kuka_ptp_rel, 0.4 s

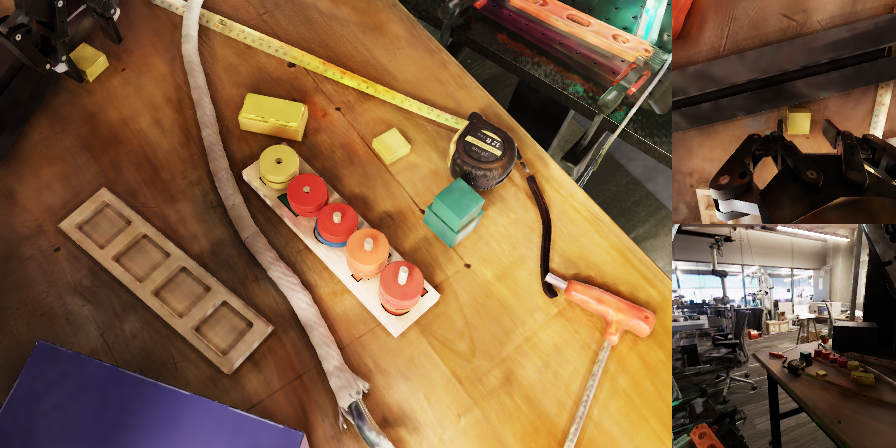R joints -27 35 1 -96 -1 129 -124, 603 -292 18, -3 1 -100, -99 -14 3, 52. Camera 780 204 537, -34 -30 -89, -67 75 1

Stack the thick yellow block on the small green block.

PTP_REL {A1 0.19, A2 0.07, A3 -0.18, A4 0.14, A5 0.01, A6 -0.16, A7 -0.06}
GRIP(12.0)
